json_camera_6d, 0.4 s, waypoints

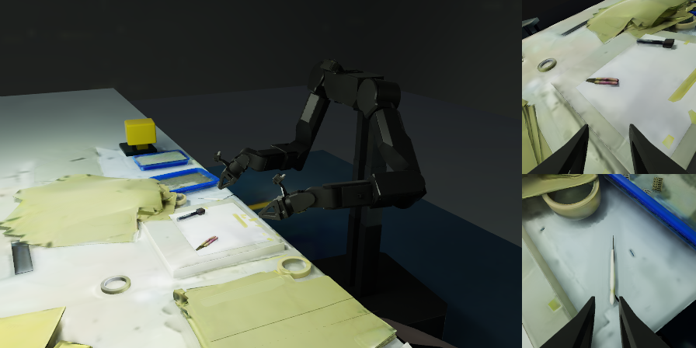R -164 49 2049, -61 71 35, 16 -32 93, 23. L 9 128 1600, -89 33 32, 29 -13 95, 40. Camera 819, 0 -94 -34
{"right": {"position": [-0.164, 0.049, 2.049], "rotation": [-0.773, -0.629, -0.080, 0.162, -0.318, 0.934], "gripper": 0.023}, "left": {"position": [0.009, 0.128, 1.600], "rotation": [-0.354, -0.935, -0.023, 0.288, -0.133, 0.948], "gripper": 0.040}}

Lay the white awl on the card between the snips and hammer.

{"right": {"position": [-0.179, 0.065, 2.057], "rotation": [-0.776, -0.627, -0.075, 0.165, -0.316, 0.934], "gripper": 0.024}, "left": {"position": [0.009, 0.128, 1.601], "rotation": [-0.355, -0.935, -0.023, 0.288, -0.132, 0.949], "gripper": 0.041}}
